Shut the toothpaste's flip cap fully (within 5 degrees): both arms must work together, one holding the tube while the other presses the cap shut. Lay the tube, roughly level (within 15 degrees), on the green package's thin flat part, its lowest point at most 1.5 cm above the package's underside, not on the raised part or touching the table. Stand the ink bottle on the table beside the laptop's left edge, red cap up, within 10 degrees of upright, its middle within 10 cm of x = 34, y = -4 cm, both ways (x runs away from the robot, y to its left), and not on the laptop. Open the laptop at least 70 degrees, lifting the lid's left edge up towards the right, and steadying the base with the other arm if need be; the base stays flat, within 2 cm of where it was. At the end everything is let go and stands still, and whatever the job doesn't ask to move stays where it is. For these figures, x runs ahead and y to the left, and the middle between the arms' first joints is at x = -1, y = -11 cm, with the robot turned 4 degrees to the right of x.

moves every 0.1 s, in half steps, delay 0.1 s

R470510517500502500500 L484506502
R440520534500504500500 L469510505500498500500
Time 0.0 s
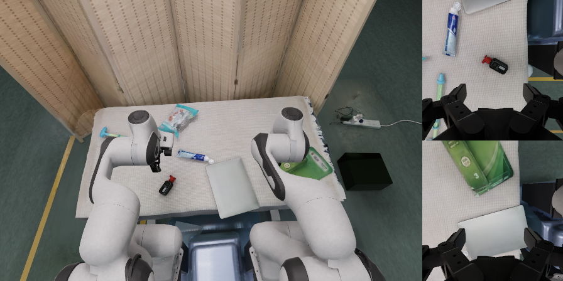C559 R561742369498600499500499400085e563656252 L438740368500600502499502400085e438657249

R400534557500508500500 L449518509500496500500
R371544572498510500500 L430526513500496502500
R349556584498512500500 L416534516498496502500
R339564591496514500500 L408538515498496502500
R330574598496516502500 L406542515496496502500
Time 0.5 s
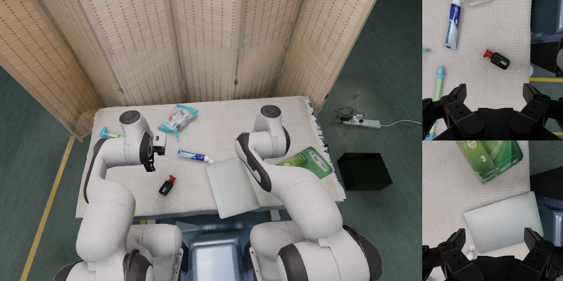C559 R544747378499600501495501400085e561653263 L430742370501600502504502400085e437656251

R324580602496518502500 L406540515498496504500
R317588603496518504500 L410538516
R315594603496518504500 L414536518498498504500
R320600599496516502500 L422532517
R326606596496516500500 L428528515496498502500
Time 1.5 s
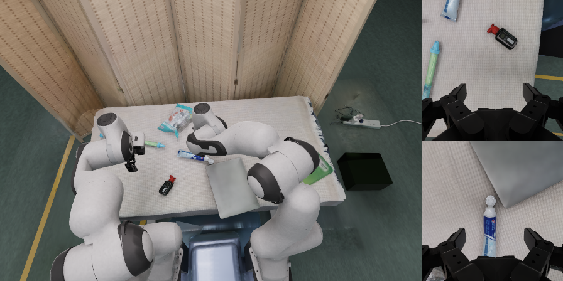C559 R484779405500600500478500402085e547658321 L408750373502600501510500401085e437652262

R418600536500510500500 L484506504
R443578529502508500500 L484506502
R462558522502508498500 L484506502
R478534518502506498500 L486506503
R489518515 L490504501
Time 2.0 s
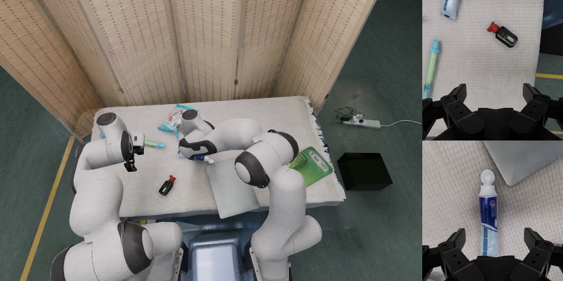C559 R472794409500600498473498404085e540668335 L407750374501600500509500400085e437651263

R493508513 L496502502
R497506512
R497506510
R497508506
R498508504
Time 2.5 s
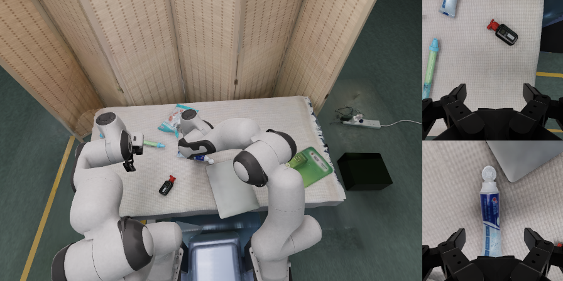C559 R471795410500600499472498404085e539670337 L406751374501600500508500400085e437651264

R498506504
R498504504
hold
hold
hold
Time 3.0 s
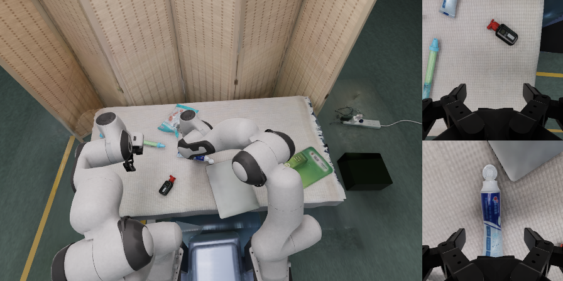C559 R471796411500600499472499404085e538670337 L406751374501600500508500400085e437651264

hold
hold
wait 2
R502516500500498500477
R504534502500496500477
R506550503500496500480
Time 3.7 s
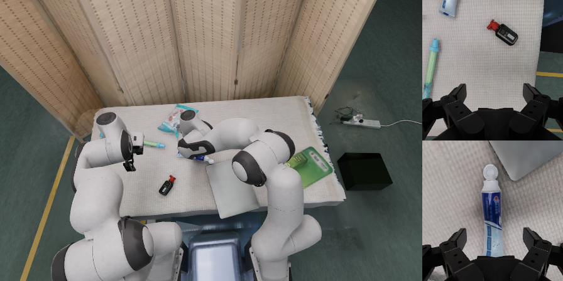C559 R471796411500600500472500404077e538671337 L406751374500600500508500400085e437651264

R506562503500496500490
R504564502
R502562500
R500550500
R498540502
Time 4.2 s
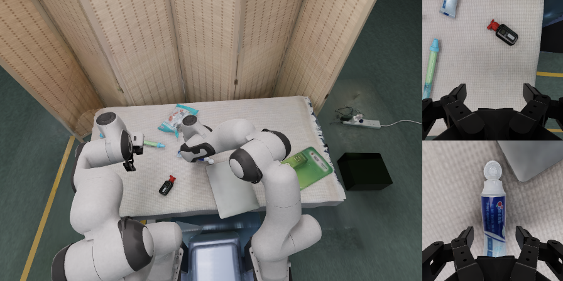C559 R472807411500600500474500404062e537675341 L406751374500600500508500400085e437651264

R498526504
R498516504
R498508504
R498504504
R498502504500500500460
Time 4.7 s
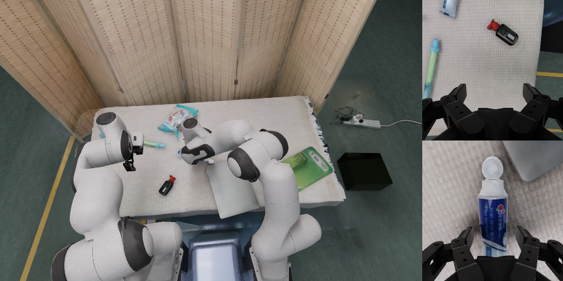C559 R472811411500600499474499403062e536677343 L406751374500600500508500400085e437651264

R498502504500500500460
R500502502500500500460
R500504502500500500460
R500504502500500500460
R500504500500500500469
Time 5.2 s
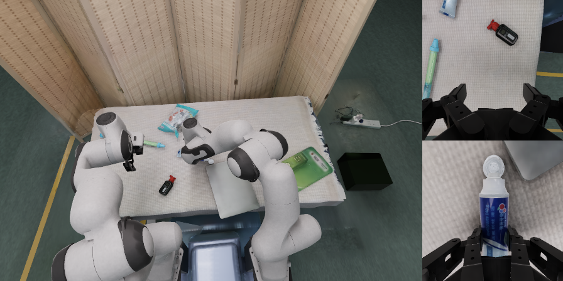C559 R471811411500600500474500403029e536678343 L406751374500600500508500400085e437651264

R502506500500500500473
R502506500500500500473
R502486500500500500473
R502466500
R500456500502486502490
R502448498504474504490
R502436496505456509490
R503428492505446511490
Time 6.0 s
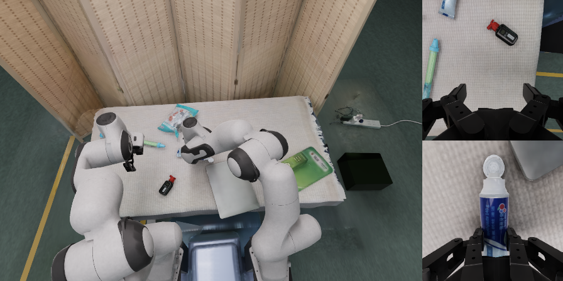C559 R471810412499600501480501402027e536677343 L406751374500600500508500400085e437651264

R509422487507436513490 L512512525497502494460
R514418481509430515490 L525524551493506485460
R518416476509424515490 L542540586490510477460
R521416470509420515490 L555552616487516469460
R522416464508418517490 L563566641484520462460
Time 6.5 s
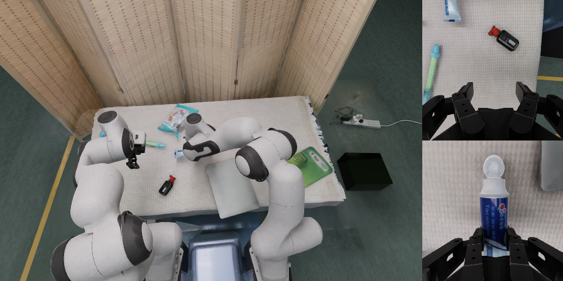C559 R470801413491600503520505402027e543673341 L410753378506600498507498400060e435650270

R522416458510416517490 L566576655480522460460
R523418452510416517490 L573584662478524458460
R525422448510416517490 L581588664476526456462
R528430442511418515490 L593590664476526456470
R530436441511420515490 L601592660478526454479
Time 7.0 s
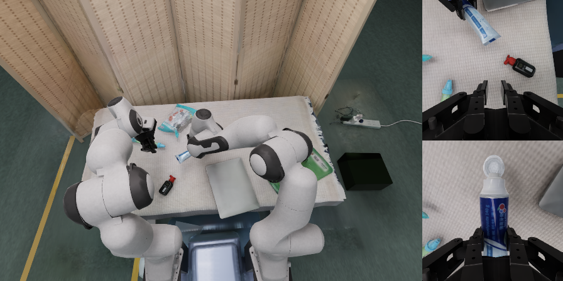C559 R471789410478598500565515425027e553667337 L425764400529595486495487401017e433651303

R534446437511424513490 L613594647478526454488
R534454435511426513490 L622594636480526452500
R534462437509432509490 L628590615482526454500
R534468439509438507490 L629586597484524454500
R532476443508446505490 L624574570486522456500
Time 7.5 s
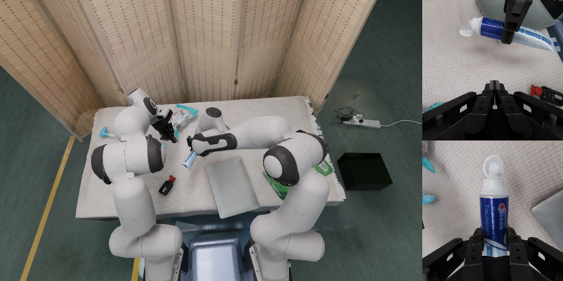C559 R473782403469595495588527462027e561663333 L448779419549581469479477405001e434666336

R531480445506452505490 L616564551488520459499
R529484451504464500490 L599552532489516463499
R526484458502472498490 L586542520493514465499
R521486466500482496490 L563530516495510471499
R519486470498488496490 L545522512498508478499
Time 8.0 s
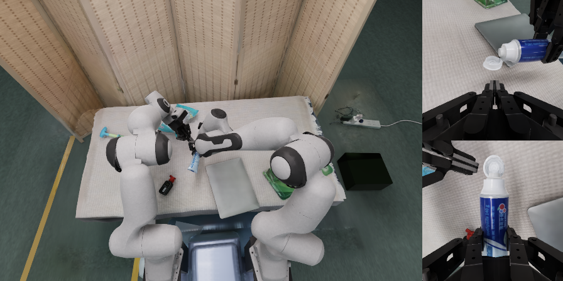C559 R475781398466594492593533484027e565661331 L469789423560568457465474410001e435680350

R517486473498492496490 L525514514500506482499
R516488475498494496490 L513508515501504486499
R518488476498494496490 L506506517503502488499
R518488480501496494490 L504508516503502488499
R513490487501498494490 L507508515503502488499
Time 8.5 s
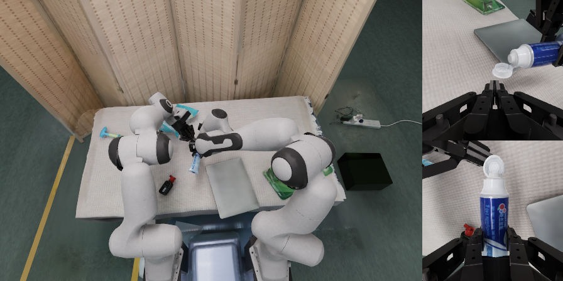C559 R476780396466593489594533487027e565661329 L472790423562565455462474411001e435683352

R509494495 L507510513501502488499
R502496500 L507510513501502492499
L503510510
R498502504 L503506506
R496502502
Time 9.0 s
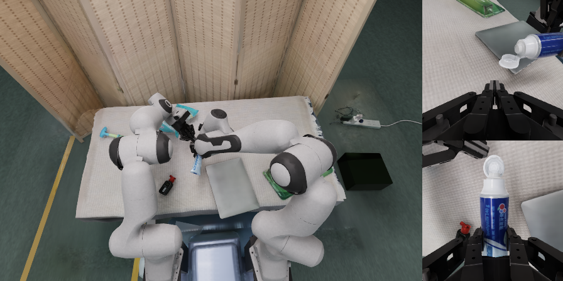C559 R478779395469595490595530488027e564658326 L473791425564562455460476411001e435686353

R496502502
R496502502 L500496498
R496502502 L498496498
R496502502 L498498496
R496502502 L498498496
R496502502 L498498496
R496502502 L498498496
R496502504 L498498496
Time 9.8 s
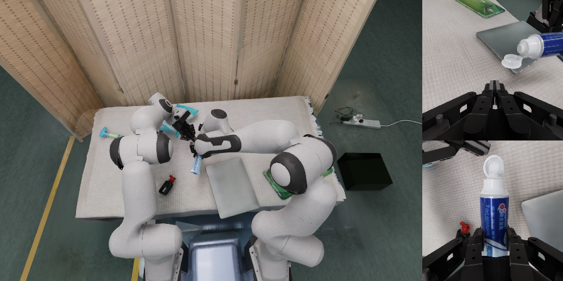C559 R478779394469594490595530488027e564658326 L473791426564562455460477411001e435687354

R498500504 L498498496
R497500506 L498498496
R497498506 L498498496
R498498504 L498498496
L498498496
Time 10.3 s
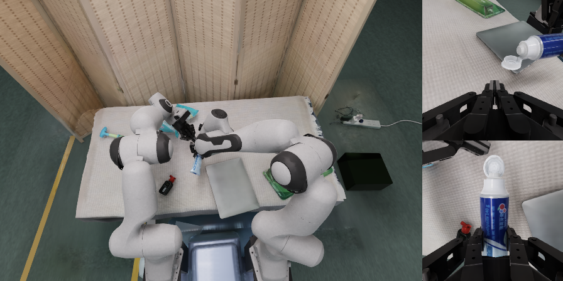C559 R478779395468594489594531487027e564659327 L473791426564562455460477411001e435686354

L498498496
hold
hold
hold
hold
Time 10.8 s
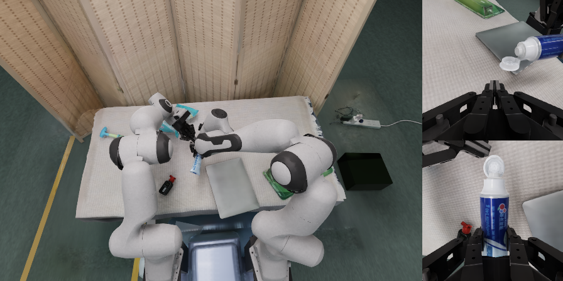C559 R477779395468594489594531487027e564659327 L473791425564562455460477411001e435686354

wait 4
L519502492
L540502480498500500499
L548494476
L554484477
L547472488
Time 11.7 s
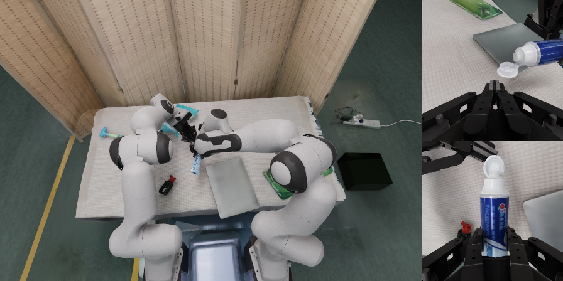C559 R477779395468594489594531487027e564659327 L476790422564561453459475412001e435685353

L538462498
L528460503
L522462504
L520470500
L521474494
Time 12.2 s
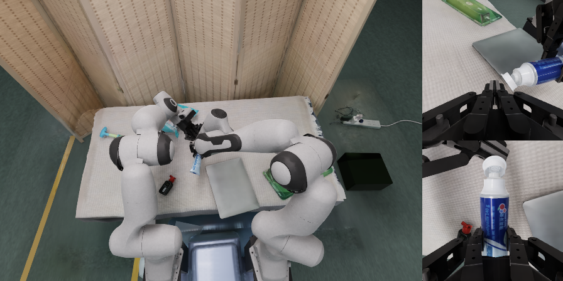C559 R477779395468594489594531487027e564659327 L480785421563562453459476412001e437681350

L519480488
L516486483
L513490485
L513492485
L511494485
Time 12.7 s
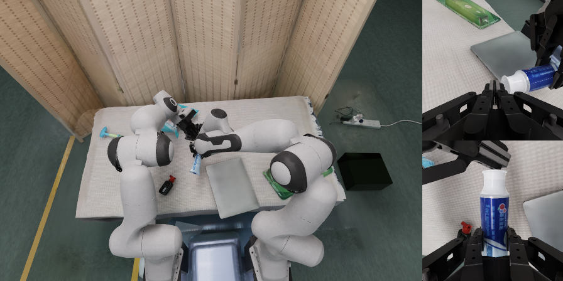C559 R477779395468594489594531488027e564659327 L481782419563562453459475412001e437678348

L512494479
L512494479
R504500504 L514492479
R503498506 L514492481
R503498506 L514490483
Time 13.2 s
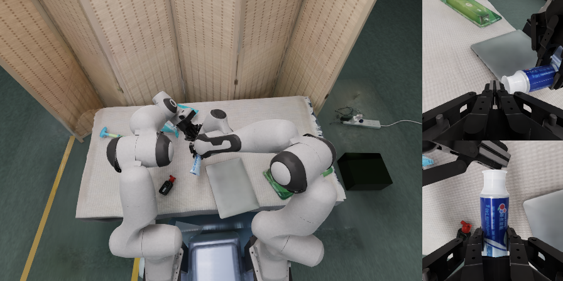C559 R477779394468594489595530488027e564659327 L481782419563563455461476411001e437677347

R503498506 L514490483
R503498506 L514490483
R503498506 L514490483
R503498506 L514490481
R503498506 L514490481
R503498506 L514492481
R503498506 L514492481
R503498506 L514492481499502494499
R503498506 L514492483499502494499
R503498506 L514490483499502494499
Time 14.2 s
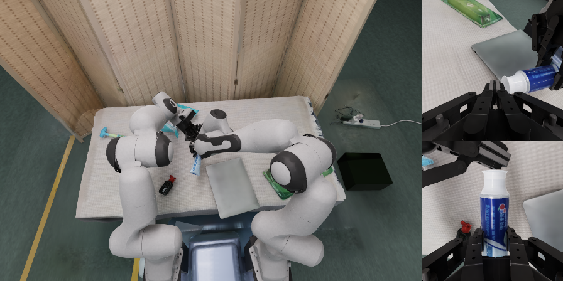C559 R477779394468594489595530488027e564659327 L481782419564563456462476411001e437676346

R503498506 L514490481498502496499
R503498506 L512490481498502496499
R502496502 L514494499498504496499
R502496498 L516496518498504496499
R529498515502506498490 L498492522495496508499
R557502532500510496490 L479488526492490519499
R590506549501516494490 L452488518489482535499
R617508561499522492490 L427488503489480547499
R642510570499526490490 L410490475486476559499
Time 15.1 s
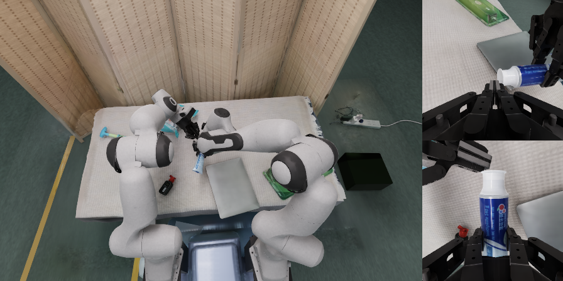C559 R483780398469595490594529484027e566659326 L479780422562567458471471409001e438675345

R660510574499528490490 L402492450486474565499
R665510560497526490490 L408494437487468569540
R660510545495524489490 L417498426489466573540
R666512532495524487490 L424502414489464577540
R670512524493524487490 L426506409488464579540
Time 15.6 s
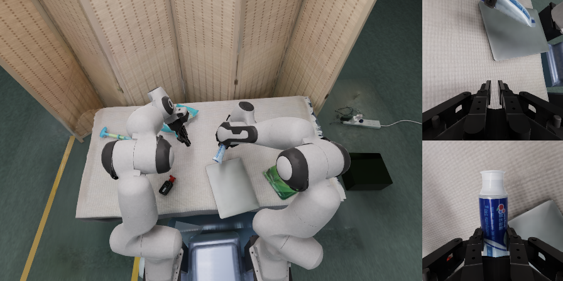C559 R514783413473596498590525465027e571659325 L462779412539582459502454411016e440666335

R680512513493524485490 L431512407490462579540
R687514502491526487490 L431516407490462579540
R690514488491526487490 L435522407493462578540
R691516476491528487490 L436526410493462578540
R689518460491528487490 L442532418493464576532
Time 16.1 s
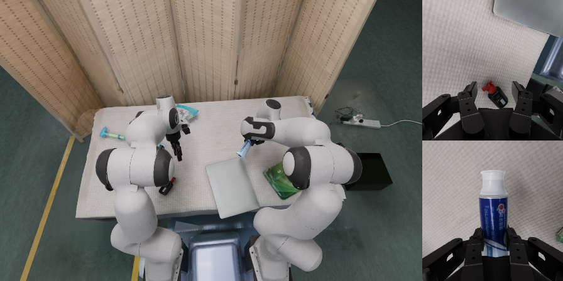C559 R550786419480598501583517446027e576658323 L450781393507589454545456422057e443658323

R684518445491528487490 L445536424493466574524
R675520432491526487490 L452544437493470570516
R670518424493526487490 L457550448494472566507
R659518417493524489490 L465556463494474560500
R651518414495524489490 L470562477495476556500
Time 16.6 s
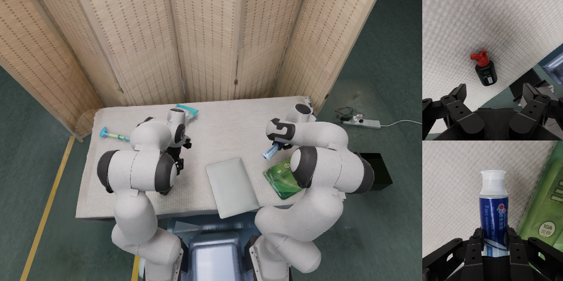C559 R588790413488599501570509429027e581657319 L442788376481582446575477439085e445657321

R639518413497524490490 L476560494493480550500
R629518412497522490490 L479558506494484544500
R613516412497520492490 L484546517495490536500
R603516415497518492490 L485532527497494528500
R586514420497516494490 L489518533498498520500
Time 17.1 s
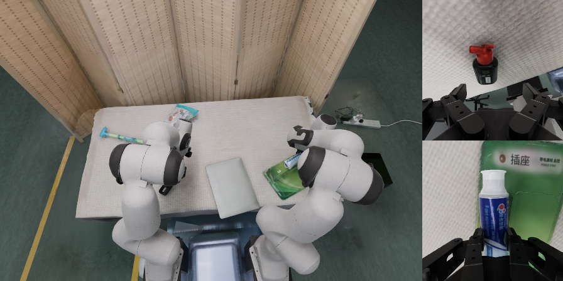C559 R618793400495600501557503418027e585657315 L439798370470573439586494450085e450662328

R575514425499514494490 L489508535499500514500
R556512435499510494490 L491502533499502512500
R544510442498508496490 L491500531501502510500
R524508454 L491502529501504510500
R511506465498502498490 L491502529501504508500
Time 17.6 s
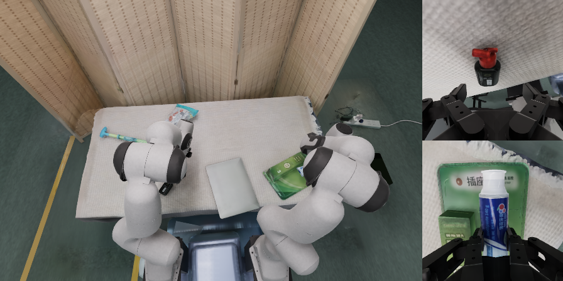C559 R635794389499600500548501412027e588657312 L439799370468572438588497452085e451664330

R498506474 L494504526499504508500
R490506481 L496504518
R484506482 L499504510
R484506482 L500502504
R483504484
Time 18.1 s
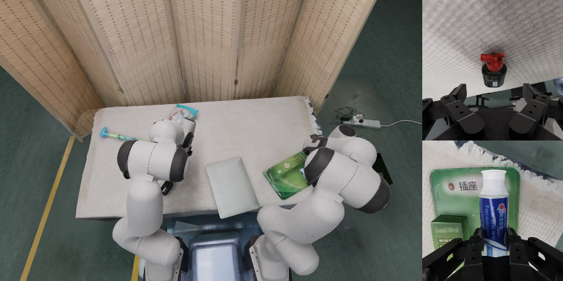C559 R637794387500600500547500412027e588657312 L438800374464570439587500450085e453666333

R483504484
R485504487 L498496498
R489502491 L500496498
R492500495 L500496496
R496498500 L500496496
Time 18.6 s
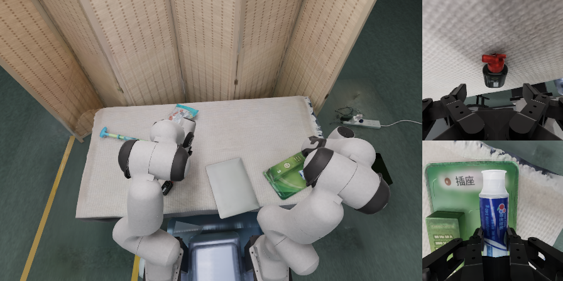C559 R635795385500600499547499412027e587656311 L438800374464570438587501450085e453666333

L500496496
L500496496
L500496496
L500496496
L500498496
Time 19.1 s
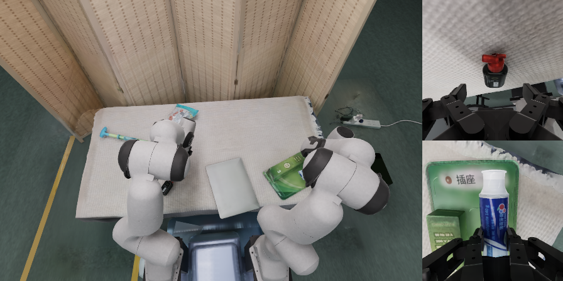C559 R635795385501600500548499412027e587656311 L438800374464570438587501450085e453666333

L500500496
L500500496
hold
hold
hold
